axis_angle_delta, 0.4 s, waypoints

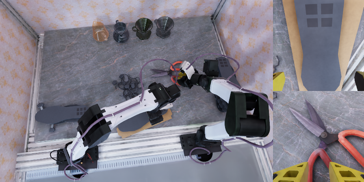R 334 -255 57, 50 56 -66, 73 -68 -3, 23. L 159 -70 83, -1 7 -100, -96 -28 -1, 83. Camera -4 3 878, 33 -2 -94, -11 -99 -2

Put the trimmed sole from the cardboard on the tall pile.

right position: -0.2 0.2 0.2; rotation: 0.67 -0.15 0.72 1.3; gripper: 2.4
left position: 0.0 0.0 -0.2; rotation: 0.04 0.30 0.95 0.4; gripper: 8.4
